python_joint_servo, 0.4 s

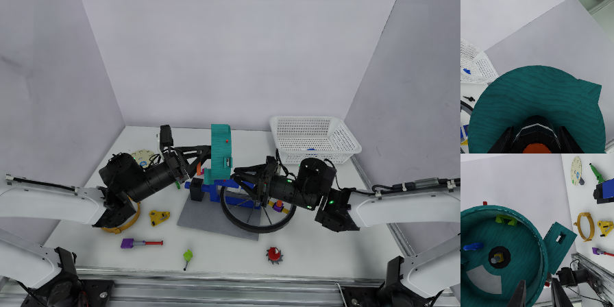R joints 57 83 37 42 -8 98, 217 -15 248, 41 91 -6, -16 0 -99, 25. L joints -50 78 28 64 10 -62, 239 75 302, 49 -84 23, -54 -8 84, 35. Camera -174 11 666, 75 0 -66, 2 -100 2
right.servo_j([1.000, 1.443, 0.645, 0.737, -0.145, 1.705])
right.gripper.move(0.025)
left.servo_j([-0.868, 1.360, 0.492, 1.119, 0.168, -1.090])
left.gripper.move(0.035)

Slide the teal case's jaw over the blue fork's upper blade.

right.servo_j([1.000, 1.441, 0.645, 0.732, -0.145, 1.705])
right.gripper.move(0.024)
left.servo_j([-0.870, 1.361, 0.488, 1.148, 0.156, -1.094])
left.gripper.move(0.000)
